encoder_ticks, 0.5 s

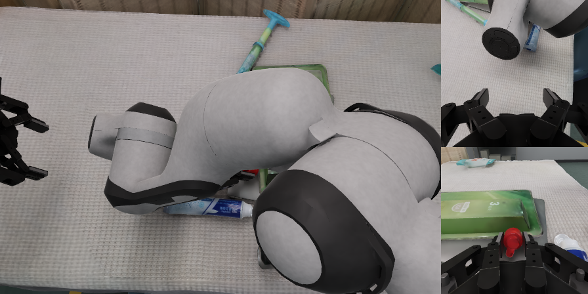R joints 27 49 25 -97 -54 82 116, 443 2 46, 8 -87 -50, -100 -9 0, 27. L joints 30 -17 1 -149 -32 119 81, 370 362 217, 13 -48 -87, -97 -25 0, 82. Camera 103 26 840, 44 4 -90, 9 -100 0
2353,2602,2337,949,1434,2984,3371,27,2394,1860,2063,357,1679,3396,2970,82

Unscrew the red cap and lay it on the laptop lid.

2355,2613,2332,952,1434,2993,3376,0,2394,1860,2063,357,1679,3396,2970,82
